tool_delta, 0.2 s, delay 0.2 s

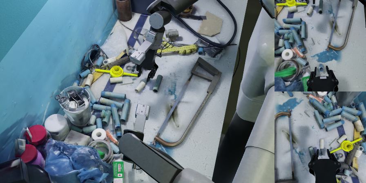R 25 1038 838, -21 93 -30, -83 -1 57, 36. L 0 1052 475, 5 96 28, 98 0 -19, 43. Camera 1090, 0 81 59, 100 0 0

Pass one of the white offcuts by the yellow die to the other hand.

R505498508501501498501 L500500500500500500501
